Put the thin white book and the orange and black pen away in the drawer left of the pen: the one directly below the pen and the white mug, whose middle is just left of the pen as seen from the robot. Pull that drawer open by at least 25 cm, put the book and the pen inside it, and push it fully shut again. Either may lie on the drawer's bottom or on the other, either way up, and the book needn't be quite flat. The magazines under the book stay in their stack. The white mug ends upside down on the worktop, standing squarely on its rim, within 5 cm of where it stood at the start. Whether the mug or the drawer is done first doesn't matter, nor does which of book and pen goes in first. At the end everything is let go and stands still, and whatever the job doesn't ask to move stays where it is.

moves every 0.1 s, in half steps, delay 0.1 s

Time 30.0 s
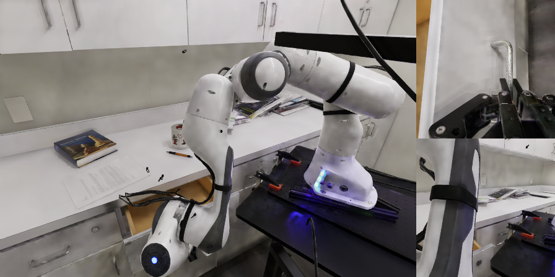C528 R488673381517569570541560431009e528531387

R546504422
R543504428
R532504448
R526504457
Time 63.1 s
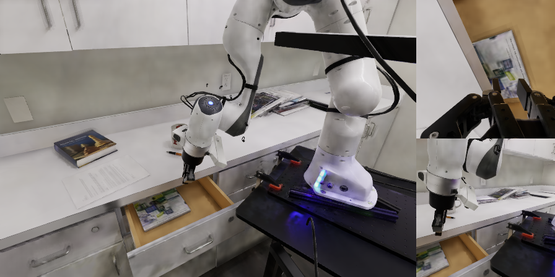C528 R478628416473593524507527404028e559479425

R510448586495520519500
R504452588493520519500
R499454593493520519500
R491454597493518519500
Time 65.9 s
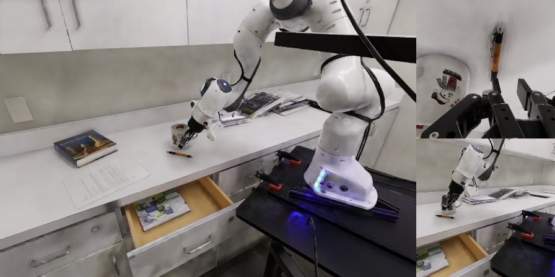C528 R469624466449584516467498406028e570489455

R491488506507504503500
R495488505505502503500
R499490504
R503492506
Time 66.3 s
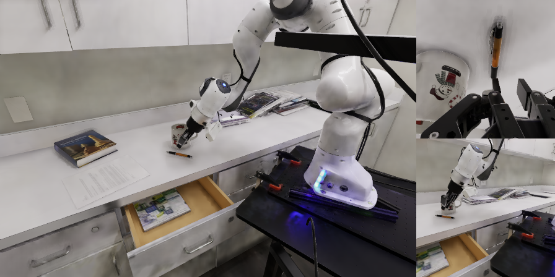C528 R468623466448583518466499406028e570489455

R505494505
R505494503
R504496499
R504496497
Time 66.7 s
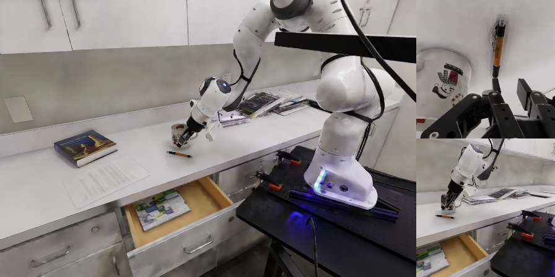C528 R468623467447583518466499406028e571489455

R504496497
R504496499
R504498499
R504500499
R504502499
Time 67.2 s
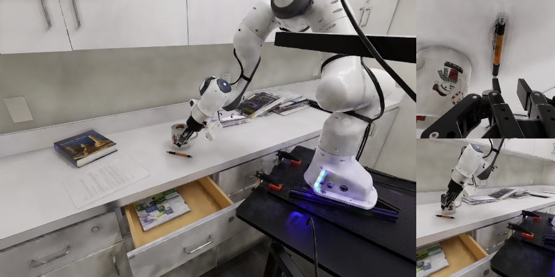C528 R468622467447583519466500406028e571488455

hold
hold
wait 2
R485522508510500496500
R472542515519498493500
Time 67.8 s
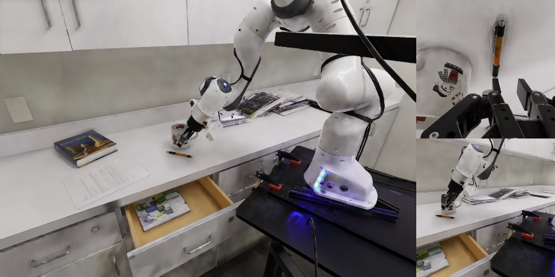C528 R468622467448583520465501406028e570488454

R471542511517498491500
R464550506515496492500
R461554508513494492500
R465552510509494492500
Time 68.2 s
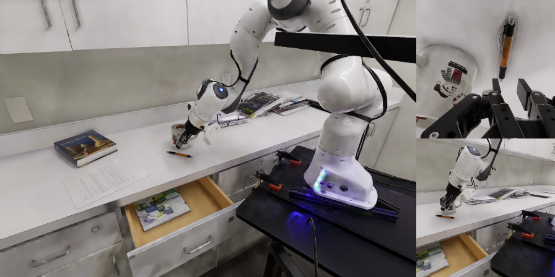C528 R465626469450582529465511407028e566489452

R467556511505494493500
R469554509501494494500
R471552509499496496500
R475546506499496496500
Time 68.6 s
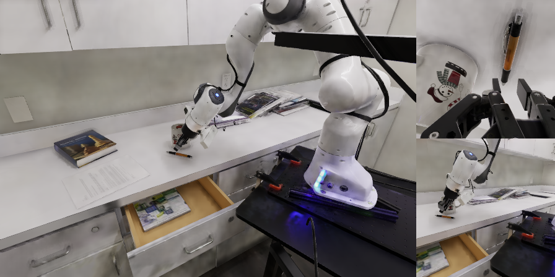C528 R463629470451581531465514407028e564492453

R476544504499496496500
R476542502499494496500
R474540502499494496500
R474542502499494496500
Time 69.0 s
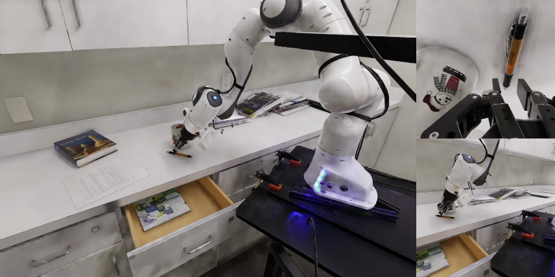C528 R461632472451581531465514407028e562495454

R476542502499494496500
R480538501499494496500
R484534499499494496500
R486530498499496496500
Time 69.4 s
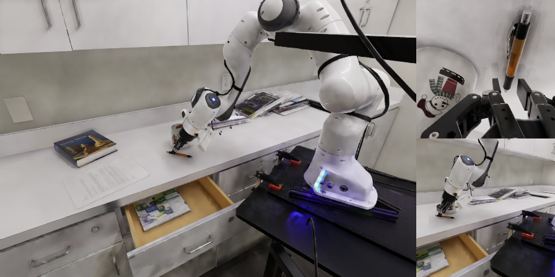C528 R460634472451581530465514407028e561497455

R488526498499496496500
R488526498499494496500
R487526496499494496500
R489524496
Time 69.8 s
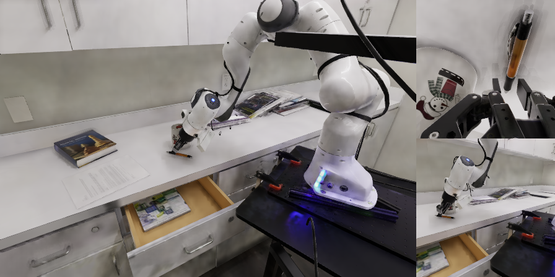C528 R460635473451582531466514407028e561498456

R491518495
R495510497
hold
R504502497
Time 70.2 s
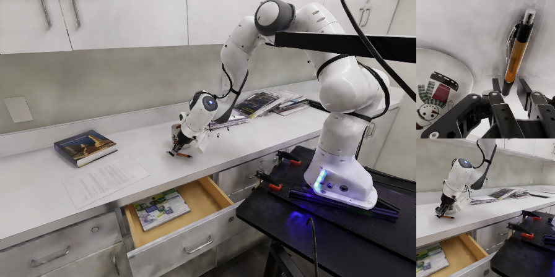C528 R458637472451582530467515407028e559500456

R505502495
R505502495
R505502495498500498472
R505502495498500498472
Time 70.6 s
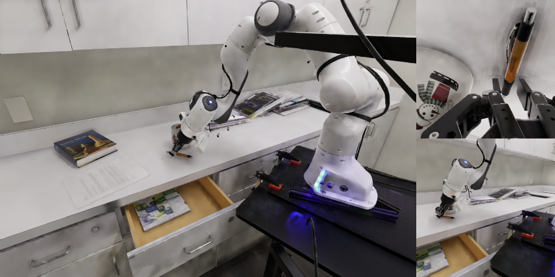C528 R458637472451582529468514406025e559501456

R504502497500500500474
R504500501500500500484
R502500502500500500489
R502500502500500500489
